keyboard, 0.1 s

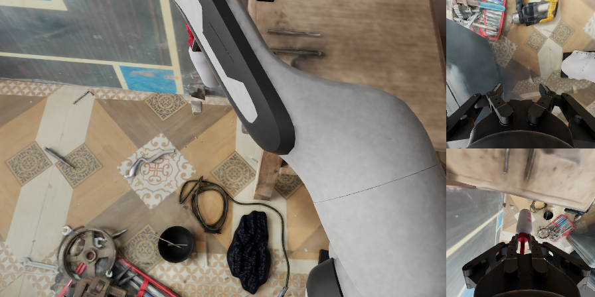R -43 480 420, -24 97 1, 16 5 -99, 23. L -129 731 -424, -4 100 -1, 96 3 -27, 85. Camera 1057, 0 92 40, 100 0 0

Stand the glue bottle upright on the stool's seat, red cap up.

R> d17 r22 s3 j3 x23
